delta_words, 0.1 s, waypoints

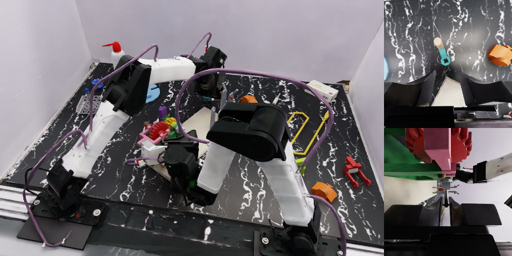R -5 617 613, -8 6 99, 6 -100 7, 17. L 58 670 886, 14 70 70, 97 4 -23, 63. Camera 716, 0 69 72, 100 0 0

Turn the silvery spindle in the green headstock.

R left 1 down 1 tipaway 0 open 32 L right 1 tipaway 0 open 1
